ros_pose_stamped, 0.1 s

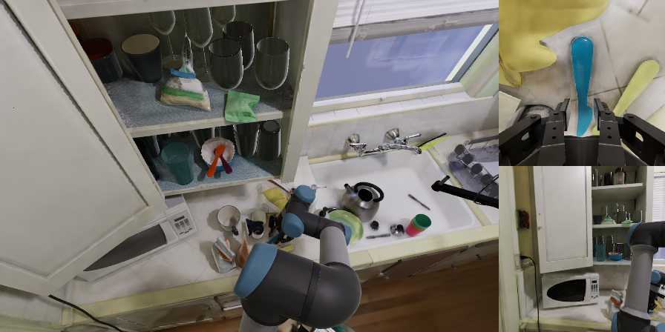R 324 -386 30, 11 39 -91, -96 27 0, 29. Camera 146 -5 1152, 36 -44 -82, -77 -64 0
pose: {position: {x: 0.3244, y: -0.3860, z: 0.0301}, orientation: {x: -0.590, y: 0.780, z: 0.125, w: 0.165}}
gripper: {position: 0.0286}

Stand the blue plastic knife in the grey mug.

pose: {position: {x: 0.3235, y: -0.3860, z: 0.0284}, orientation: {x: -0.591, y: 0.779, z: 0.125, w: 0.166}}
gripper: {position: 0.0282}
